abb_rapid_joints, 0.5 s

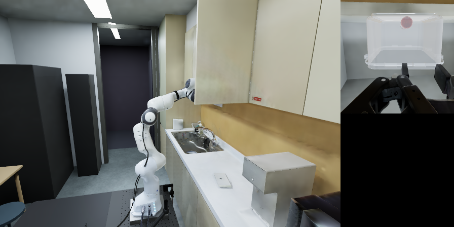R joints -50 -23 52 -92 34 164 -13, 634 176 782, 99 13 -8, -13 99 2, 41. Camera -98 -1107 863, 20 96 -21, 98 -21 0
MoveAbsJ [-49.8,-23.5,52.0,-92.0,33.6,163.6,-13.3], vmax, fine, tool0;
g_MoveTo 41.4;

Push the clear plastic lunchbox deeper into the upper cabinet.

MoveAbsJ [-68.1,-20.8,69.5,-90.3,27.7,171.4,-8.1], vmax, fine, tool0;
g_MoveTo 42.2;
